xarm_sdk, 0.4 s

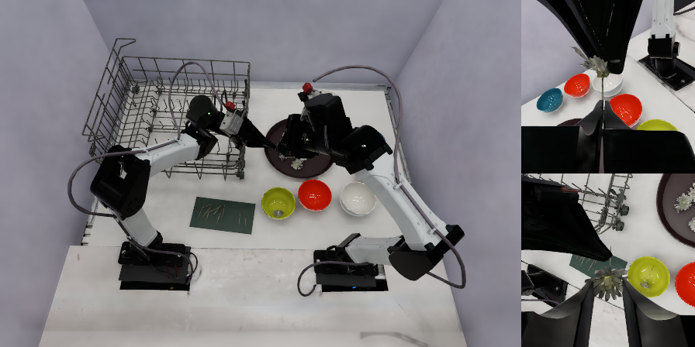R 224 -84 327, 57 49 -66, 28 -87 -40, 30. L 247 -49 299, -39 -92 6, -88 35 -32, 0. Camera -199 -21 976, 47 0 -88, 4 -100 2
right.set_servo_cartesian([224.3, -83.6, 326.9, -149.0, -39.7, -3.0])
right.set_gripper_position(284)
left.set_servo_cartesian([246.6, -48.7, 299.1, -78.7, -71.1, 146.3])
left.set_gripper_position(4)

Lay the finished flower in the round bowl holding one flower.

right.set_servo_cartesian([214.2, -93.2, 328.1, -149.3, -41.3, 1.9])
right.set_gripper_position(227)
left.set_servo_cartesian([238.1, -46.6, 301.5, -71.4, -76.5, 144.2])
left.set_gripper_position(123)
